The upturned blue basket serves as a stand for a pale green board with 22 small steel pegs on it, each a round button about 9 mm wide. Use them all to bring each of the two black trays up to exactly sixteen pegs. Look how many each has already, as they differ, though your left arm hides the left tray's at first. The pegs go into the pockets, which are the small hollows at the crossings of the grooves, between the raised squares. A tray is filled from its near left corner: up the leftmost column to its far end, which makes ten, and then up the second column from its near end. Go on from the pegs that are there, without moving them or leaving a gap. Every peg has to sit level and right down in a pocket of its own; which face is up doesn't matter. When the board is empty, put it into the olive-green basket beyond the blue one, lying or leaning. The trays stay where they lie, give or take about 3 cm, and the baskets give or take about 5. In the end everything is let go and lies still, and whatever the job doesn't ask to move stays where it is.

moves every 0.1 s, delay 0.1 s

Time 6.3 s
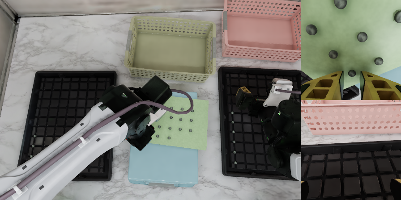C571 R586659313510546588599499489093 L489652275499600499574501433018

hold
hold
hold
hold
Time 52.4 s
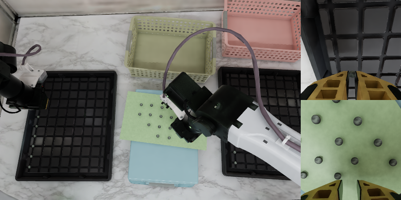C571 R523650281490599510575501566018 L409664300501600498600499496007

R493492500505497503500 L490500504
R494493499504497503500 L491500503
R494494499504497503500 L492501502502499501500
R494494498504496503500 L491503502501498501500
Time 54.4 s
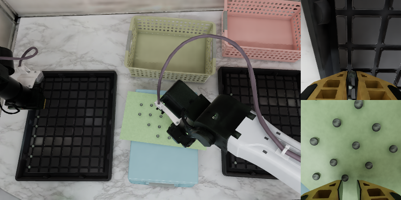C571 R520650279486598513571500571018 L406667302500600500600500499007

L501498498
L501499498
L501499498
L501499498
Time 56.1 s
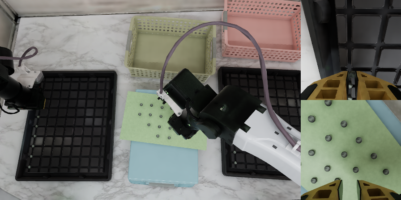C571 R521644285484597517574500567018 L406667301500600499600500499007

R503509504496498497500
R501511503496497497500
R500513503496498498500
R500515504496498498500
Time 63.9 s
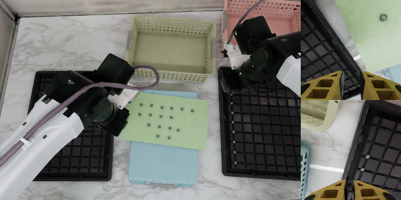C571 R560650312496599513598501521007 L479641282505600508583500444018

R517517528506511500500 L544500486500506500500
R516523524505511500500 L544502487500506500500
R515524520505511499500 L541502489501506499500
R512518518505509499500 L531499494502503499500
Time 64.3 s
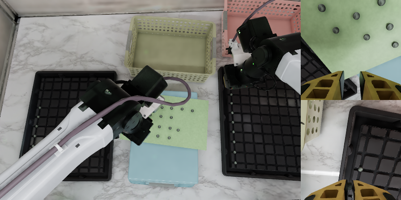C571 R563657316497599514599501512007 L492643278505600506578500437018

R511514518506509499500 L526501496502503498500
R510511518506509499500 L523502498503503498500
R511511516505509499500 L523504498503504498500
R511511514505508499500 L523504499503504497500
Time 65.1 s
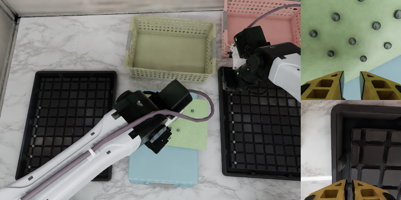C571 R565665318499599515600501500007 L501647275506600506573500432018

R510506512504505498500 L512506499502504499500
R510505512504505498500 L510507498502503499500
R510503511504504498500 L508507497501503499500
R509501511504503499500 L506506497
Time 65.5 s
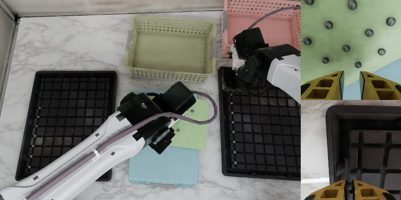C571 R565667318499599516600501498007 L503648275507599507572500431018

R509500511504503499500 L505503498
R508500511503502499500 L505502498
R508500510503502498500 L505502498
R507499509503502498500 L504502498
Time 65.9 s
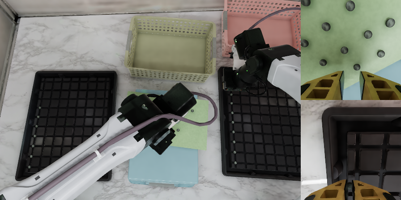C571 R567667319500599517600501496007 L504648275508599507572499430018

R504498508503501499500 L502502499
R501497506 L501502500
R500497504
R500497503
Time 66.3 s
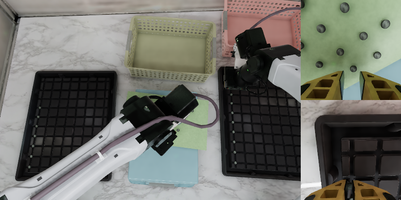C571 R568667321501598518600500495007 L504649274508599507571499430018

R499498502
R499498502
R499497502
R499498502
R500498501
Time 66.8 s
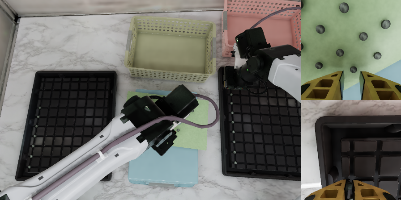C571 R568667321501598519600500495007 L504649274508599507571500429018

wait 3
R500500500 L500501500
R501501500 L501503500
R501502500 L501504500
R501503500 L502506500
R501504500 L501507499
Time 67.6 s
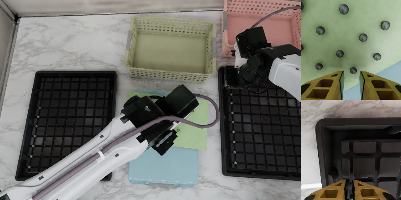C571 R568667321501598519600500495007 L505649275508599508571500429018

R501504500 L501507499
R501505500 L501505499
R501505499 L501505500
R501506499 L500504499
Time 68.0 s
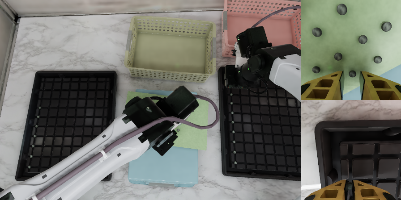C571 R568667322501598520600500494007 L505651274508599508571500429018

R500505498 L500503499
R500505498 L500502499
R500505498
R500505498
R500505498
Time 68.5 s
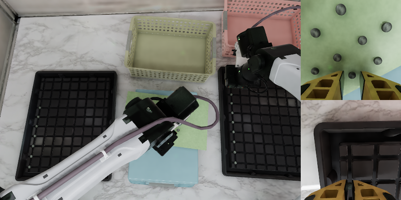C571 R568667322501598520600500494007 L505651274508599508570500429018

R500504497
R500503497
R500503497
R500503497
R500503497
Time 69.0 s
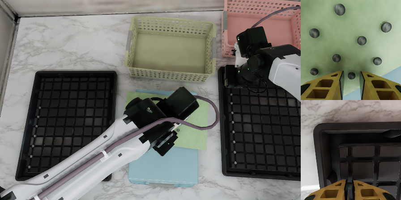C571 R568668322501598520600500495007 L505651274508599508570500429018

R500502497
R500501498
hold
hold
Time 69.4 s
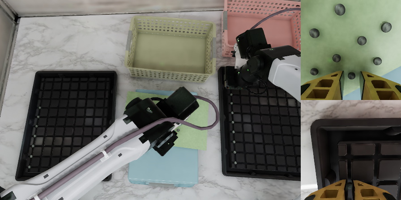C571 R568668321501598519600500495007 L505651274508599508570500429018

hold
R499499500500500500514 L499501500500500501495
R499499500500500500511 L499501500500500501495
R499499500500500500506 L499501500500500501493
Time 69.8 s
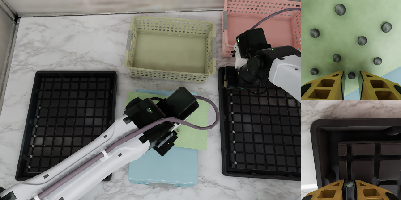C571 R569668321501598519600500495019 L505651274508599508570500429014

L500501500500500500494
L500501500500500500495
L499501500500500500495
L499501500500500500495
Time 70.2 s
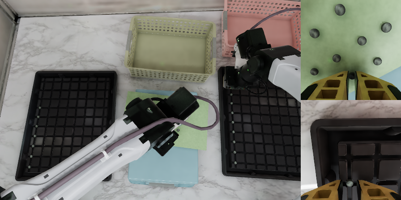C571 R569668321501598519600500495018 L505651274508599508570500429007

L499501500500500500495
L499501500500500500506
hold
hold
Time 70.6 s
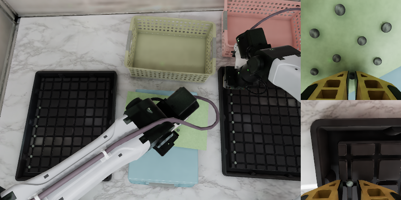C571 R569668321501598519600500495018 L505651274508599508570500429007

hold
R500490500500498500500 L499496500
R500480500500495500500 L500491500
R496463498500491500500 L490478504500497500500
R492448496501487501500 L480465507500494500500
R487446491501487501500 L468464512500492500500
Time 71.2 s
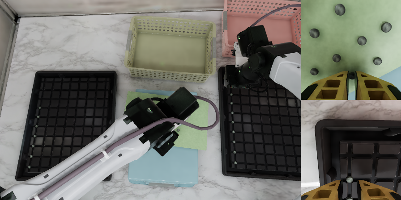C571 R568664322501598518600499500018 L504651274507600507571500429007

R485448485502487501500 L459463517501490499500
R480452481502488501500 L453465517502490498500
R482462484501490502500 L462468510503494498500
R480466484502491502500 L461475506502495499500
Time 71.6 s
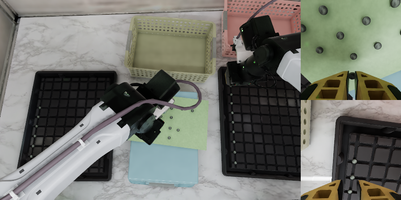C571 R564654318500598518599498511018 L492646281507599509580500440007

R479468482502491502500 L459480506501496500500
R475467478502490502500 L453482508500495500500
R478469481503491502500 L461481507501496499500
R479472481503492502500 L462481506501497499500
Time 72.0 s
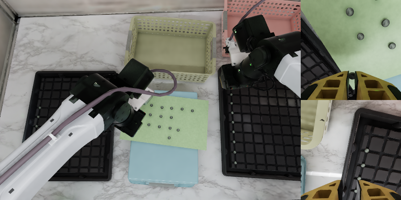C571 R558649314498598517598498519018 L480645286505600509585500447007

R478476479502492502500 L461482506502497499500
R475477476502491502500 L456483508501496499500
R479480478502492502500 L462483506501496499500
R480482477501492502500 L464484506502497498500
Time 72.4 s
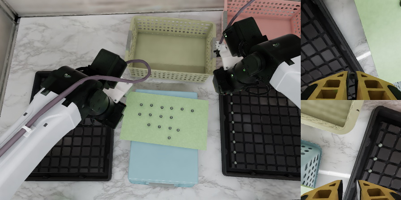C571 R551645310496598519596498527018 L468645290503600509589501454007

R481485475500493502500 L463485505502497498500
R477486471500492502500 L459486508502496498500
R481487474500493502500 L467484508503497498500
R480487474501493502500 L469486508503498498500
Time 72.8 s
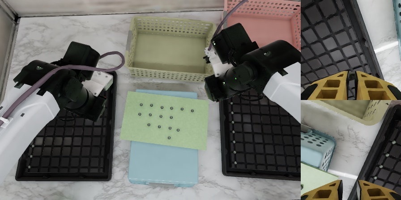C571 R544644304495598518593498536018 L455646293502600508592502462007

R480487475501494502500 L468488509503498498500
R477488472501493502500 L462490512503496497500
R482488477501495502500 L468490511503496497500
R483489477501495502500 L471494513503497497500
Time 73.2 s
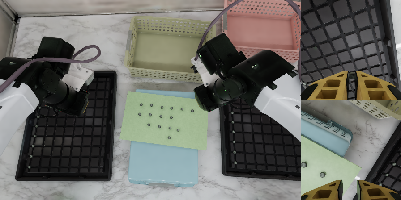C571 R537643298493598517590499544018 L443646295500600508595502469007

R482490476501495502500 L471497515503497497500
R478491472500494502500 L466501519503496497500
R482490477501495502500 L471499518503497497500
R484491478501496502500 L473499520504497497500
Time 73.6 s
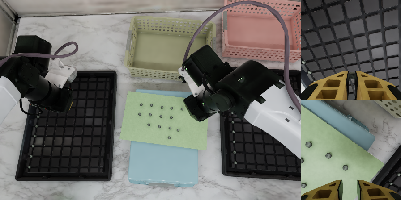C571 R529643292492598516586499551018 L432649297500600506597502476007

R483491477501496502500 L472498523505497497500
R479492474501495502500 L467500527506496497500
R483492478501496502500 L472497525507497498500
R484495479501496502500 L473500524507497498500
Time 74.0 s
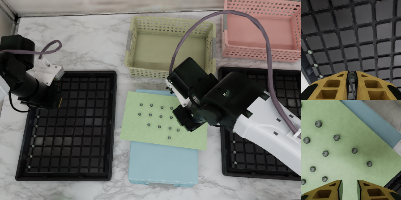C571 R523643286490598515582499558018 L422654300500600505599501483007

R484498479501496502500 L473502525507496498500
R481500477501495502500 L469506526506495498500
R483498481501495502500 L471504525506496498500
R485500487502496503500 L477503522507496499500
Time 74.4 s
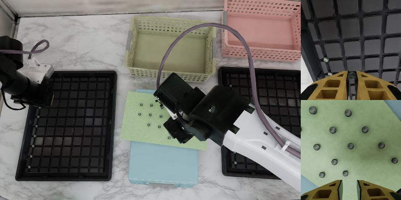C571 R518645279490599513577499564018 L414660303500600504600501490007

R488503491502497503500 L483501520508497499500
R489505492502497503500 L485501519507497499500
R489505492502496503500 L486503516506497498500
R490503494502497503500 L487503513504496498500
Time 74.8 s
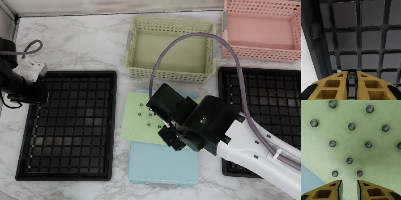C571 R515647276490599513575499567018 L409663306499600507600502494007

R491502495502497503500 L490500512505497498500
R493501497501498503500 L494496511505498498500
R494502497501498502500 L495496510505498498500
R495503497501497502500 L495499508504497498500
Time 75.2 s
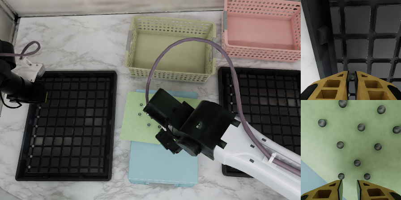C571 R514648275489598513574499568018 L407665308498600508600502496007

R495505496501497502500 L495502506503497498500
R495506495501496502500 L495504505502496498500
R495504496501497502500 L496502504502497498500
R495501497501497502500 L496499505502497498500
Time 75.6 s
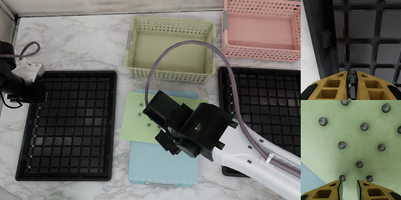C571 R513649275489598513573499569018 L406667308498600509600502497007

R495499498501498502500 L497496504503498498500
R496499498 L497496504503498498500
R496500498 L497496504502498498500
R496499498 L497494504502498498500
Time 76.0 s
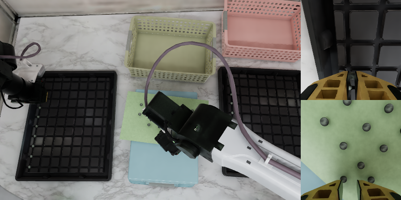C571 R513649275488598513572499569018 L406668308498600509600502498007

R497500498 L498494505502499498500
L500494505
L501494505
R500498500 L500495505
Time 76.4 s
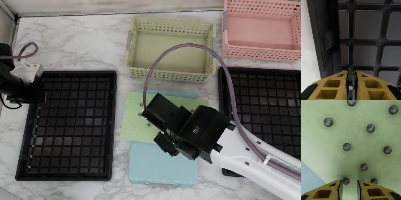C571 R512650274488598514572499570018 L406667309499599510600501499007

R500497500 L500497503
R500497500 L500498501
R500497500
R500497500
